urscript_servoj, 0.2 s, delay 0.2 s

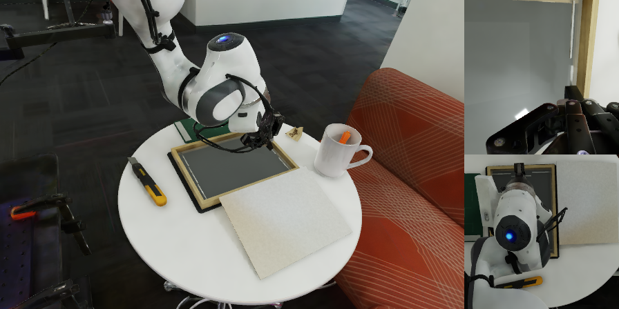R joints 13 47 -6 -108 -4 182 101, 721 100 39, 46 2 -89, 89 5 46, 1. Camera 326 -390 551, 37 64 -67, 90 -43 9
servoj([0.2312, 0.8210, -0.1027, -1.8776, -0.0753, 3.1833, 1.7558])
rq_move(251)

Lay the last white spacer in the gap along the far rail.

servoj([0.2277, 0.8582, -0.1015, -1.8398, -0.0740, 3.1841, 1.7565])
rq_move(255)
